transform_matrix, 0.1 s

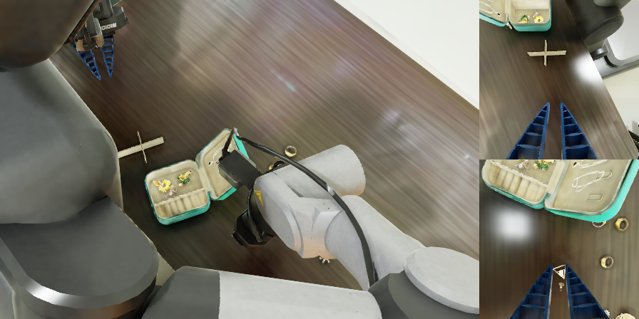R 271 -111 49, -2 27 -96, 99 11 1, 16. L 224 268 104, -18 -47 -86, -94 34 0, 15. Camera 32 -357 955, 28 35 -89, 78 -62 0
right matrix: -0.112 0.994 -0.022 0.271 0.955 0.113 0.274 -0.111 0.275 0.010 -0.962 0.049; gripper: 0.016
left matrix: -0.296 -0.939 -0.177 0.224 -0.812 0.344 -0.471 0.268 0.503 0.004 -0.864 0.104; gripper: 0.015

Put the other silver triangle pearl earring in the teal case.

right matrix: -0.114 0.993 -0.025 0.270 0.954 0.117 0.276 -0.109 0.277 0.008 -0.961 0.050; gripper: 0.011
left gripper: 0.016
